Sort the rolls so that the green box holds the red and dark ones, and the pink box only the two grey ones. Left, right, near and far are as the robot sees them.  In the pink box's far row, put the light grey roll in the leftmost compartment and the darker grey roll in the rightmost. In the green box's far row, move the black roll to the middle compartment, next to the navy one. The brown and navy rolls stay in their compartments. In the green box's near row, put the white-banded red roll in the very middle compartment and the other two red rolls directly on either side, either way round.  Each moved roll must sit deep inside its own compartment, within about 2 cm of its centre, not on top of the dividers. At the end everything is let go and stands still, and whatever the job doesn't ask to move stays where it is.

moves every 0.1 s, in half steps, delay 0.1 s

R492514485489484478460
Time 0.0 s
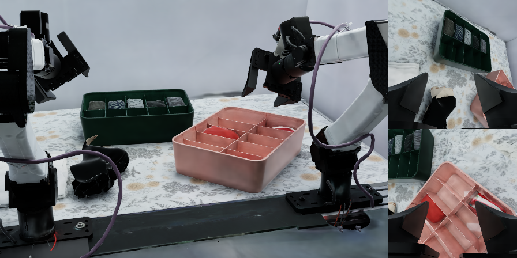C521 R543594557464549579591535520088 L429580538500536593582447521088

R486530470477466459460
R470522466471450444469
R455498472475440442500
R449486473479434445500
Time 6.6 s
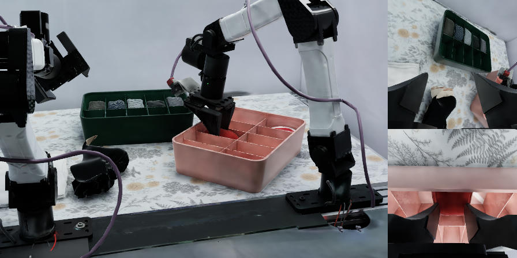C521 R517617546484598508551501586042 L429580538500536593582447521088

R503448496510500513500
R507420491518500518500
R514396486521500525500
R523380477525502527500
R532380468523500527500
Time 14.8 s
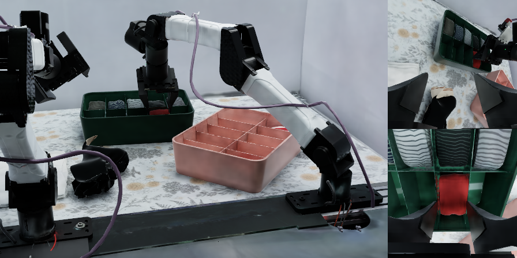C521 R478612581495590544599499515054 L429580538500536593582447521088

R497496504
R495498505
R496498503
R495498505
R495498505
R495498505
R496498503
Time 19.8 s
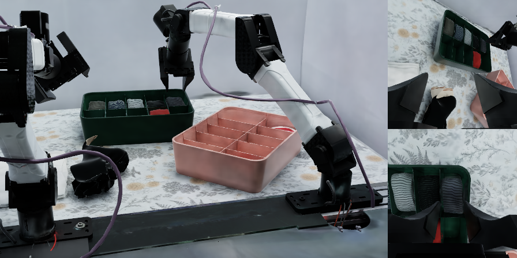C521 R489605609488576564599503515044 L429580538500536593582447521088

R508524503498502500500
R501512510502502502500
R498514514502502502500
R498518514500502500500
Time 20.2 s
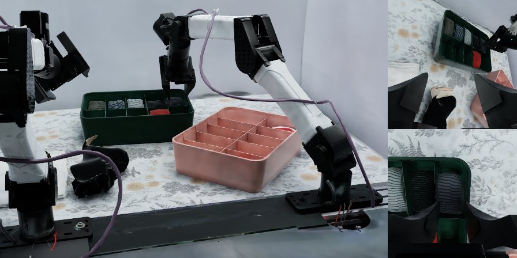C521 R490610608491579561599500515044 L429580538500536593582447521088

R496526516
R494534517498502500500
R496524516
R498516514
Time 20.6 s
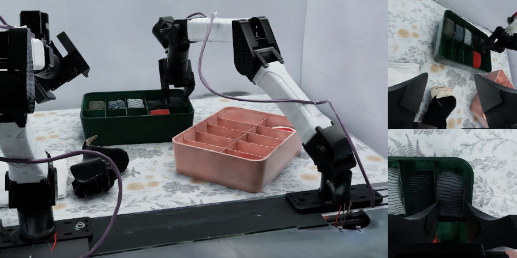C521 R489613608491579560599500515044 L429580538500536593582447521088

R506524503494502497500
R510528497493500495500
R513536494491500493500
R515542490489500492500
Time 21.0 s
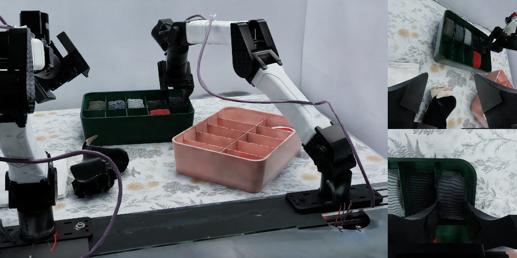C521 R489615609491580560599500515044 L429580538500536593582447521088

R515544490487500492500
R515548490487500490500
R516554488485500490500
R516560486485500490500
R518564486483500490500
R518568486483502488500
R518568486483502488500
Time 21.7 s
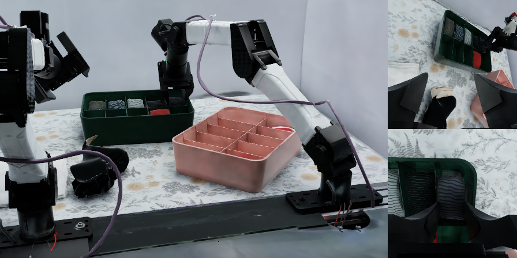C521 R489615609491580560599500515043 L429580538500536593582447521088

R518566486483502488500
R518566484483500488500
R518566484483500490500
R518566484483500490495
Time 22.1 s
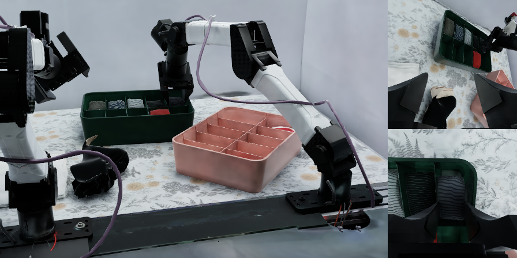C521 R489615609491580559599499515043 L429580538500536593582447521088

R518566484483500490495
R518566484483500490494
R518558484485500490494
R518554484485502490494
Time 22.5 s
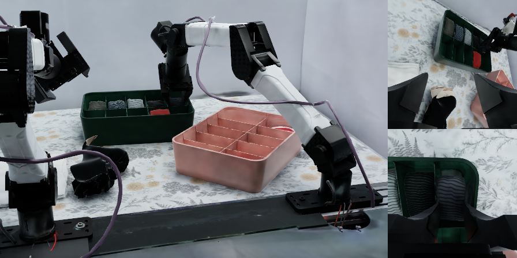C521 R489617609491580559599499515038 L429580538500536593582447521088

R500500500500500500494
R500500500500500500494
R500500500500500500495
R500502500500500500495
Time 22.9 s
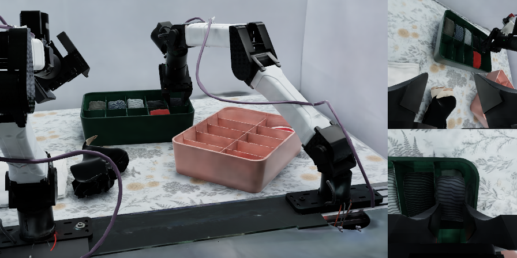C521 R489617609492581559599499515036 L429580538500536593582447521088

R503478504502500502507 L496514518485498504460
R505452507505502505500 L493528535471498508460
R505422511511502508500 L496532576458500515465
R504396515515502512500 L500528607451502520492
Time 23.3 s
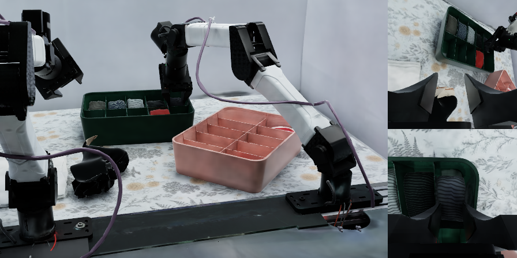C521 R489617609492581559599499515036 L429583541499544590583450525049

R506362513520502517500 L511522633452506526495
R507330511528502520500 L518516643458508529500
R505300505533498524500 L529516649463510534500
R508266497537494529500 L538522644465512538500
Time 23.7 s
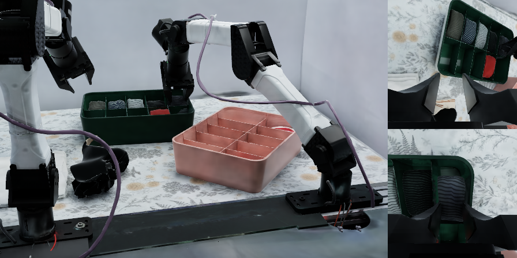C521 R490614608492581558599499515036 L432588564498563577588465532043

R518258486537470527500 L551528634466514542500
R527268475535448523500 L560528625470516546500
R564328456529428510500 L582524616480518542500
R596374448526418501500 L597524609491518537500
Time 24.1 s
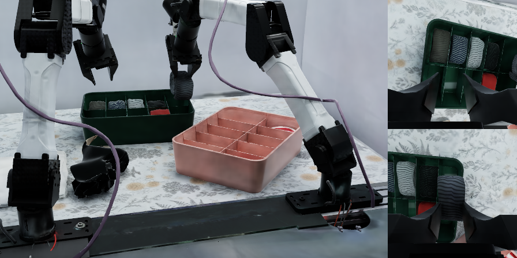C521 R495593603481577561596503527036 L442592590493571570595483527043

R615412426530414500500 L583530571495516526500
R612420414536410505500 L565534541495512520500
R595420393549410512500 L529534506492506513500
R577410387560408518500 L510522499492502511500
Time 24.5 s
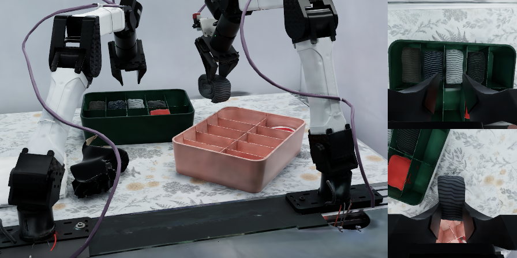C521 R519593588467582548582499557036 L458599604493572569598494517043

R560418393566420521500 L500514498495500507500
R549432402566432521500 L502510500497500508500
R526462443550452519500 L502514498497500506500
R507492475533468512500 L504516499497500506500
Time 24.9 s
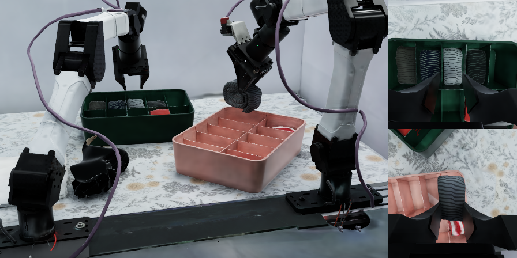C521 R535592566449573545560493580036 L459602604492573567599496516043

R487484508523480511500 L504512499497500506500
R481474520521486511500 L502510498497500506500
R479458523523490513500 L502508498
R481450524523492513500
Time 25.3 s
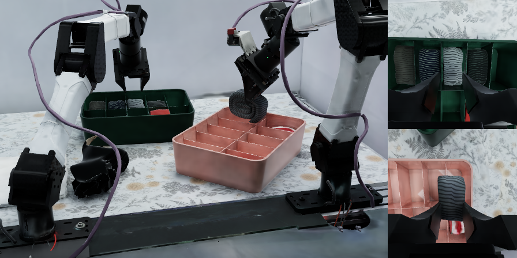C521 R537597562446572542554491584036 L459604604492574566599497516043

R481452522521494513500 L502494498
R481454520521494513500 L502492498
R484456518519494513500 L502494498
R488460515517496510500
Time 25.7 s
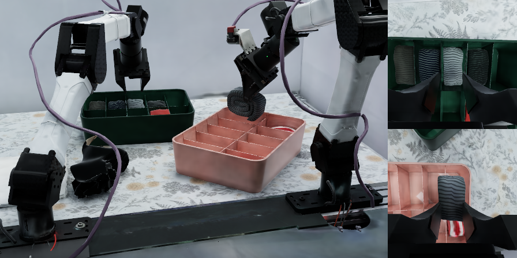C521 R536595564443570544552490585036 L459604604491574567599498516043

R493468509511498506500
R497480506508500503500
R500492502
hold
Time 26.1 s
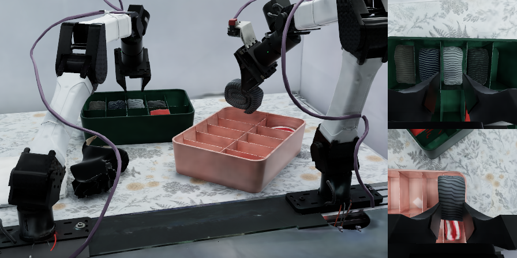C521 R535591565440564547551486585036 L460604603490574566599499516043

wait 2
R501510506494502497500 L504508503
R504522515492504497500 L508516503498498500500
R503540523487504494500 L508528503496498499500
R500558530481504493500 L509536505494500501500
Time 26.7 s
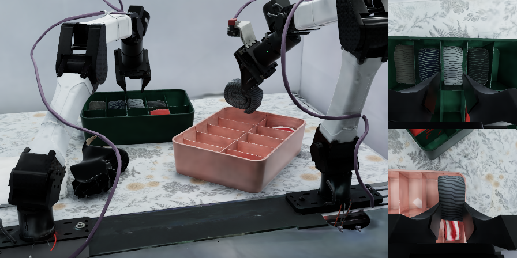C521 R535592566440565547552487585036 L460605604490574566599499516043

R498570532479504493500 L508538501494500501500
R498576530477502491500 L506532501494500499500
R497572524479502493500 L504528497494498499500
R497568522481504493500 L504528497494498501500
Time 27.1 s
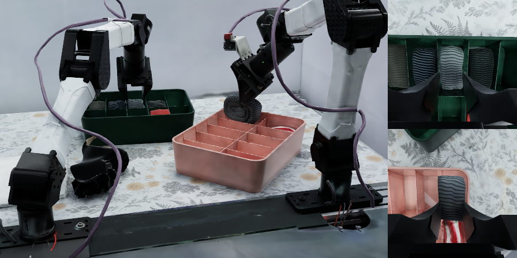C521 R535603569443572539552495585036 L460611604489576563599501516043

R496560518483504494500 L504532499
R494554515485502494500 L504530501
R494534513489502494500 L502520500
R495520509494502497500 L500514500
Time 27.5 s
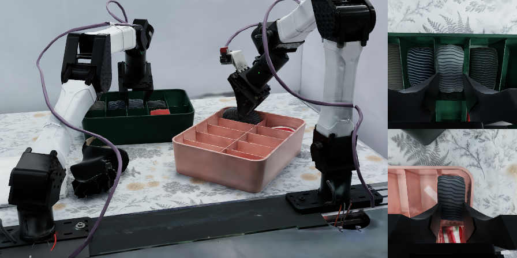C521 R534612570445577532552501586036 L461614604489578562599502516043

R497508506496502497514 L499528494492498499500
R499504504498502498509 L500540488488500500500
R500504502496502497506 L498548482486500502500
R500506502 L497548477484500502500
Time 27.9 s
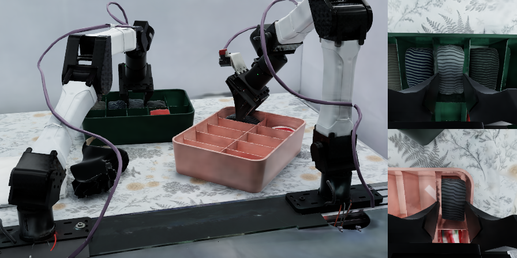C521 R534613571445577532552501586046 L461616604488578561599502516043

R500508500 L497546475484500502500
R503512496494504497500 L495552473482500502500
R504512497496502497500 L495558473480500501500
R506510497 L496564471479500503500
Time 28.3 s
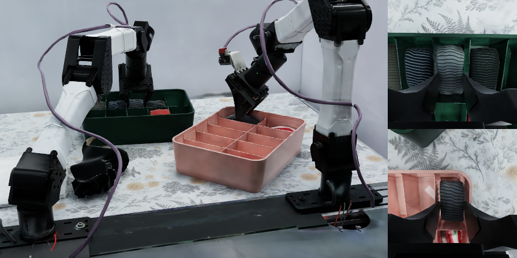C521 R533613572445577532552502585044 L461616604488578561599502516042

R504508497 L496568471477500503500
R504506497 L496574469477500503500
R503506496 L496574469477500503500
R503506496 L496572469477500503500
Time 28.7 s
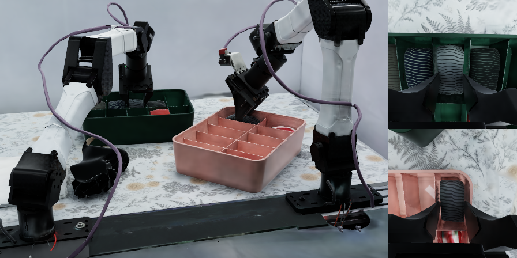C521 R533613572445577532553502585044 L461616604488578561599503516042

R503506496 L496572469477500503500
R503506496 L496572469477500503500
R503506496 L496572469477500503500
R501504496 L496572469477500503495
R501506496 L496572469477500503495
R501504496 L496570469477500503495
R503504496 L496564469478500501494
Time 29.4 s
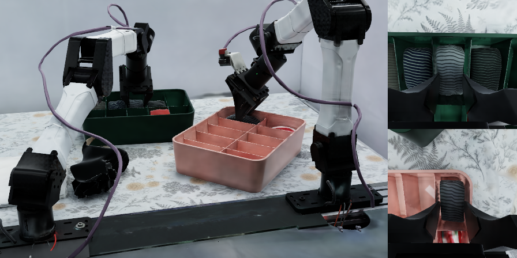C521 R533613572445577532553502585044 L461617604488579561599503516039

R503504496 L496560469480500501495
R500500500 L500500500500500500495
L500500500500500500507
hold
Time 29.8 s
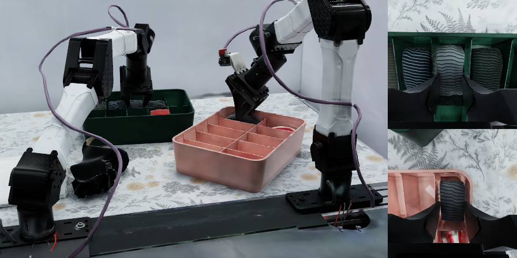C521 R534613572445578532553502585044 L461618604488579560599503516037

hold
R504484497504500501500 L500478498502500498500
R507470493508500501500 L500454498507500495500
R509456489512500504500 L500426498511500493500
R510442485516500504500 L500400498515500492500
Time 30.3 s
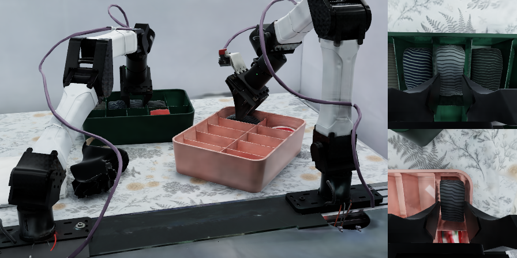C521 R534613572446578532553502585044 L460618604487579560599504516037

R509420481521500507500 L499368492519500490500
R507406479525500509500 L500336488526500489500
R510400471527498512500 L502306482530508490500
R510398467527498512500 L505288476534516490500
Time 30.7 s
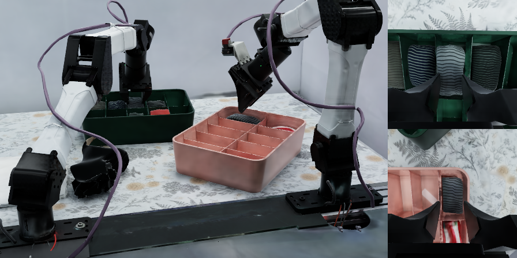C521 R535604570445573540553494585044 L460613603487578561599503516037

R533410478525506509500 L526308453525538497500
R554422489523514509500 L547342432514558504500
R588446507515528506500 L567388420505572511500
R609464518509536505500 L584422414500582514500
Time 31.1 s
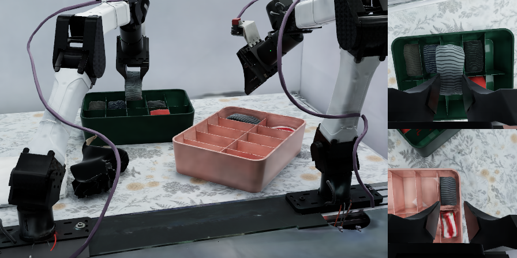C521 R540591568444565552557485581044 L461593597496574567600504502037

R599476517505532505500 L589442407498586514500
R581482513505526505500 L585446404498588514500
R542484501506512503500 L577436405503590510500
R515484496506504503500 L571426404507590507500
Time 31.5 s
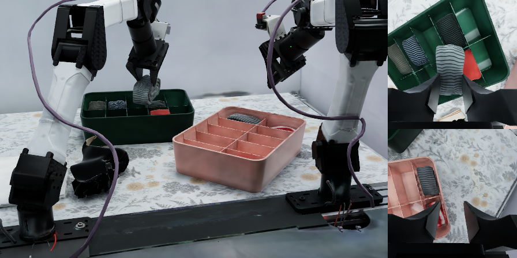C521 R556589572454564562571484569044 L472594584513581557593511464037

R499484494506500503500 L570426400512590504500
R497484494506498503500 L570428394512592500500
R497484494506498503500 L571434392512592498500
R497484494506498503500 L571436392515594494500
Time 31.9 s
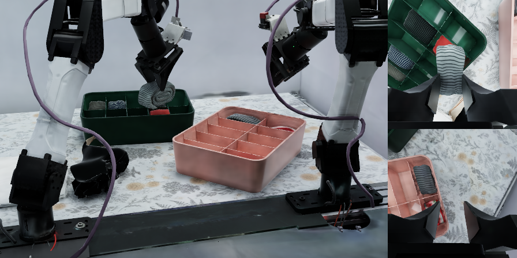C521 R557588572455564563572484568044 L480592570528585545570514430037

R497486494 L567440388515592492500
R497490496 L564444383513594490500
R498498498 L562442379516594484500
L560444377516594482500
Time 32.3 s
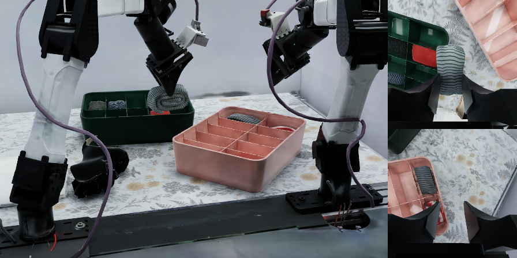C521 R557586571455562564572482567044 L487591555543585530536514408037

L556448368517592478500
L556446366518592474500
L552448362518592470500
L549448359519592466500
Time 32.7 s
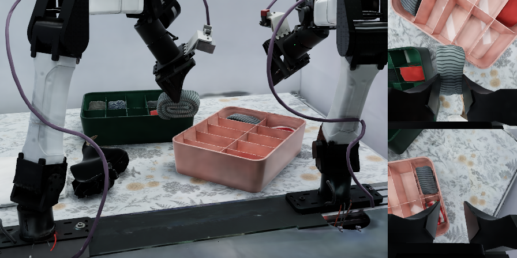C521 R557586571454561564571483568044 L493590539554583512497516401037

L544460363513586465500
L542470366509580465500
L537492400499558474500
L533510432492540481500
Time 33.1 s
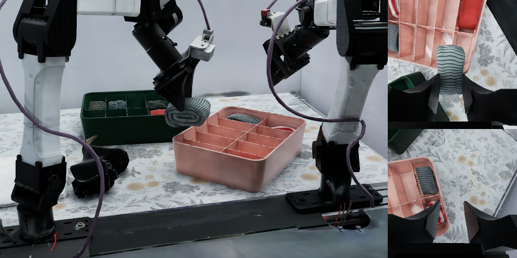C521 R557586571454561564571483568044 L498590522562578493462521410037

L526502459492524485500
L519494474492514485500
L515490476494510487500
L513484476494508487500
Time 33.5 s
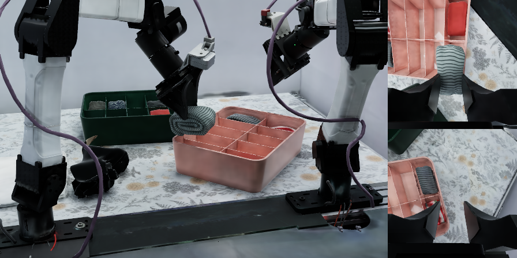C521 R557586571454561564571483568044 L500593519562577485453521414037

L511482475494506487500
L511482475494506487500
L511482477494506487500
L510480483497504490500
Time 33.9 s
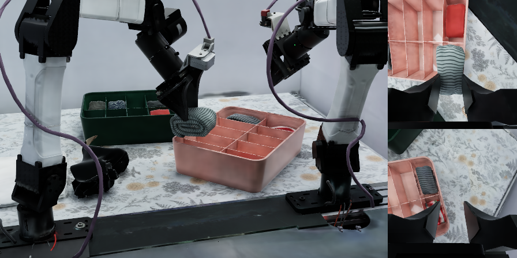C521 R557587571454562564571483568044 L500593517563576483452520414037

L508478489499504492500
L503482494501502494500
L500486498
L498492502
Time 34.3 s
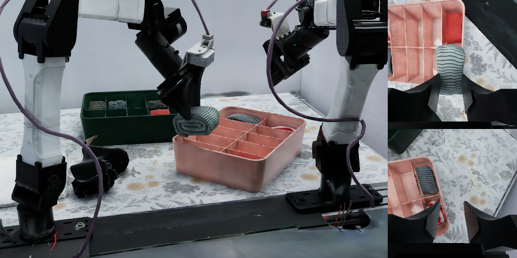C521 R557587571454562564571483568044 L502592515565573480451521415037

L498498502
L497500504
L497500504
L497500504
L497500504
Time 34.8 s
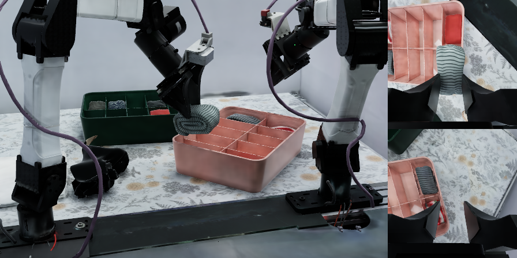C521 R557587571454561564571483568044 L502591515566573480451521415037

L499500504
L499500506
L499500506
L499500504
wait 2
L499500504
L499500504
L498510512499500504500
L498520518495500507500
L501538524491500509500
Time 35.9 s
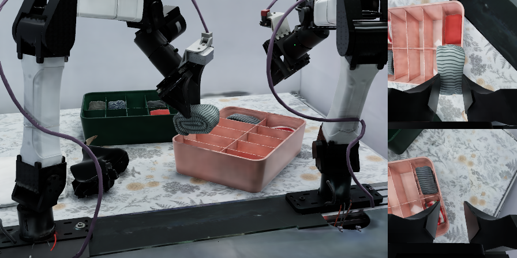C521 R557587571454561564571483568044 L502590515566573480451521415037

L502562529486500514500
L501584524480498518500
L501584520480498518500
L498568514484498514500
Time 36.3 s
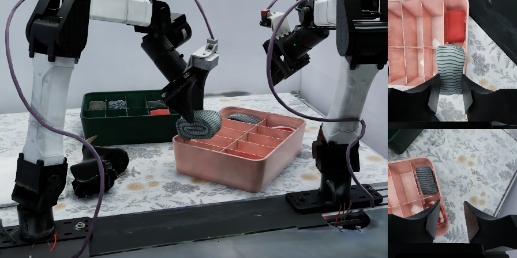C521 R557587571454561564571483568044 L504597519563574476450515415037

L497558510487500510500
L495548507489500509500
L497546508491500509500
L495546505491498509500
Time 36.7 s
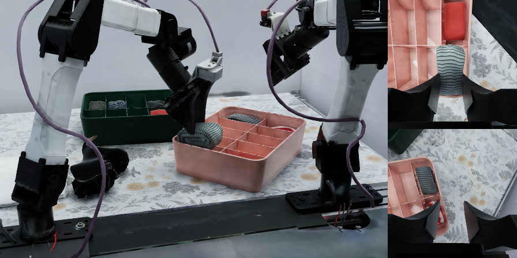C521 R557587571454561564571483568044 L504604520560575472450508414037

L496542503491498509500
L496538503491498509500
L494540503491498509500
L494540503491498509500
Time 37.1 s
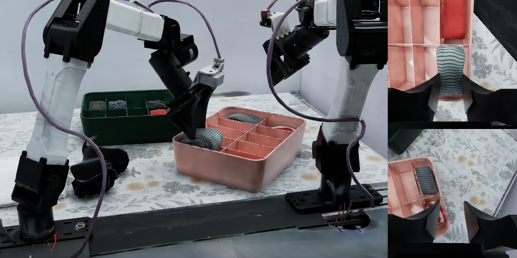C521 R557587571454561564571483568044 L505607520558576470450505414037

L494538501491498509500
L494532501493498507500
L494526501493498505500
L494522501495498505514
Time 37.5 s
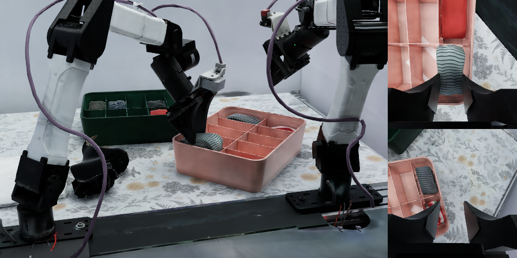C521 R557587571454561564571483568044 L505610520557576469449502414037

L494520501495498505509
L494520501495498505506
L494520501495498505500
L494520501495498505500
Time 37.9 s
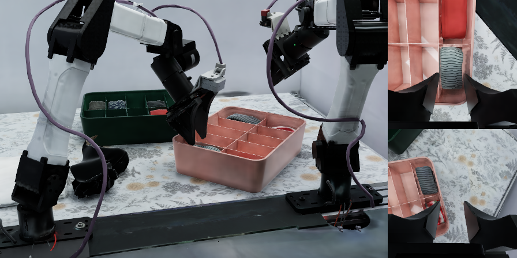C521 R557587571454561564571483568044 L505610520557576468449502414046

L494516501
L494508501
L496502501
hold
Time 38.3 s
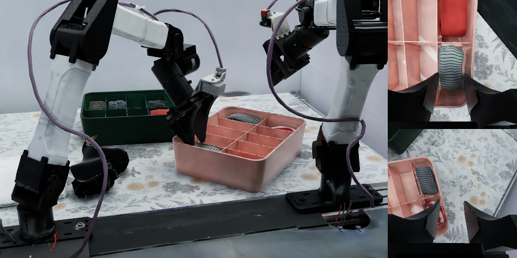C521 R557587571454561564571483568044 L504612521556576467450499413046

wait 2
L499474496504500497500
L499448496511500491500
L487416492515490492500
L476386487519480492500
L477380477514458502500
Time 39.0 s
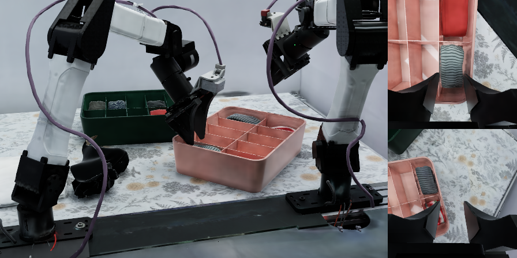C521 R557587571454561564571483568044 L504608521557577471451503413046

L482396467504442513500
L496440467491428523540
L512476469480422528540
L525498477477416525532
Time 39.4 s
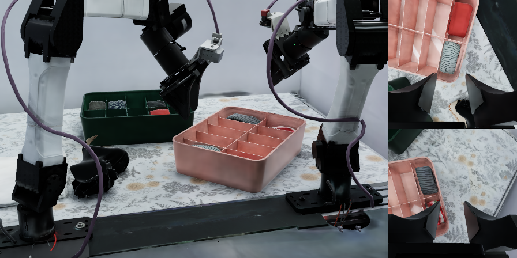C521 R557587571454561564571483568044 L501592517558581488474504404069

L532498488479412521505
L541494495484408516500
L549492498486406512500
L557498499487404506500
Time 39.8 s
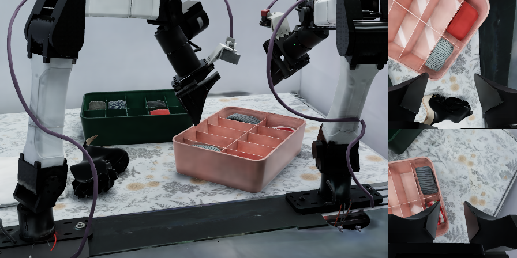C521 R557587571454561564571483568044 L504592512548588499512492401088

L559502500487404504500
L564502502490404499500
L572500503493402495500
L580502502497404490500
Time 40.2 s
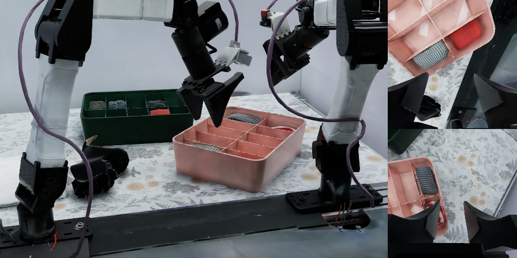C521 R557587571454561564571483568044 L511594509540591511553487416088

L585504501498406488500
L581516494499432490500
L578524492501456492500
L559526496503476496500
